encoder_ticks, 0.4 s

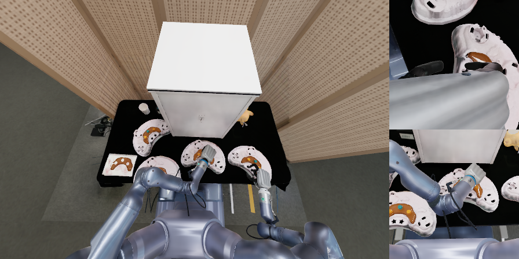R joints 2 -87 -6 -82 -70 87 3, 256 -400 87, 39 50 -78, 89 -42 17, 35, tips 5 99 113, -7 130 139, -14 88 86, -30 82 72, -47 87 67. L joints -96 -121 -16 -72 -1 61 68, 358 -129 72, -4 1 -100, 86 -51 -4, 52, tips -13 100 123, -6 142 141, 8 84 88, 24 83 75, 41 91 65. Camera 222 -24 901, 37 -1 -93, 0 -100 2
2066,1057,1976,1111,1251,3037,2077,35,5,99,113,-7,130,139,-14,88,86,-30,82,72,-47,87,67,952,674,1871,1224,2039,2743,2825,52,-13,100,123,-6,142,141,8,84,88,24,83,75,41,91,65

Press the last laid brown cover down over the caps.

2066,1057,1976,1111,1251,3037,2077,39,5,99,112,-7,130,139,-14,88,86,-30,82,72,-47,87,67,948,654,1897,1240,2046,2749,2801,59,-13,100,123,-6,141,141,8,84,88,24,83,75,41,91,65
